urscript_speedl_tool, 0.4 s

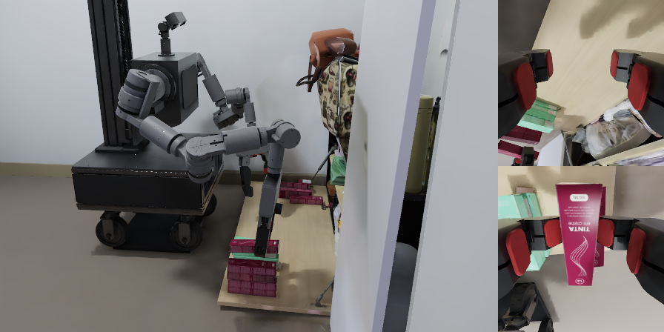R 47 809 1356, -12 99 2, -19 -1 -98, 27. L 53 804 1867, 14 96 -24, 90 -2 44, 106. Camera 973, 0 34 94, 100 0 0

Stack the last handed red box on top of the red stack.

speedl(in_tool([-0.007, 0.061, -0.005, -0.03, -0.01, -0.13]), a=5) # right
rq_move(214) # right
speedl(in_tool([0.000, 0.000, 0.000, 0.00, 0.00, 0.00]), a=5) # left
rq_move(2) # left
